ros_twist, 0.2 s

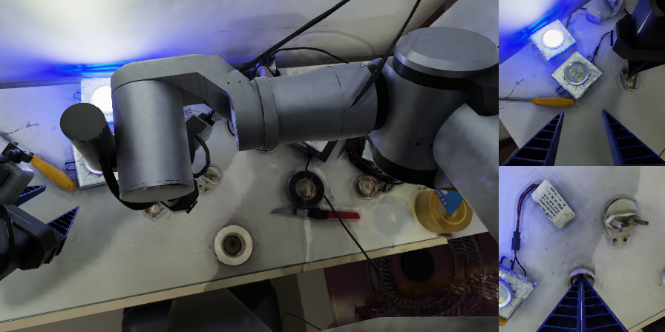R 235 34 18, 0 0 -100, -70 -71 0, 3. L 237 174 94, 48 -41 -78, -65 -76 0, 54. Camera 135 6 623, 20 -20 -96, -17 -97 17

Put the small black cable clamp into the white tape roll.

right_twist: {linear: {x: -0.005, y: 0.004, z: 0.013}, angular: {x: 0.00, y: 0.00, z: 0.00}}
right_gripper: {position: 0.000}
left_twist: {linear: {x: 0.000, y: 0.000, z: 0.000}, angular: {x: 0.00, y: 0.00, z: 0.00}}
left_gripper: {position: 0.054}
